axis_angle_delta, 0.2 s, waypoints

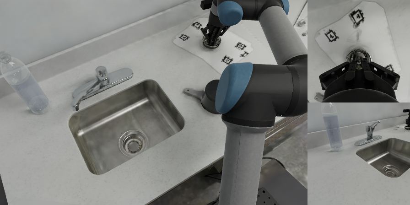R 713 -394 30, 0 0 -100, -26 -97 0, 12. Camera 194 277 816, 43 -30 -85, -57 -82 0

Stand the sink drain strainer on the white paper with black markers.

position: 0.0 0.0 0.0; gripper: 0.3
